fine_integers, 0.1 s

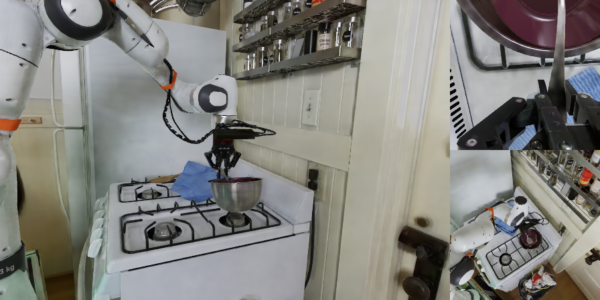R 627 30 100, 0 0 -100, -94 35 0, 21. Camera 62 -640 340, 64 75 -16, 76 -65 4
62719,3036,10038,-17938,25762,7,2078

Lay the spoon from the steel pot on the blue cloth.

62638,3093,10231,-17938,25763,7,32
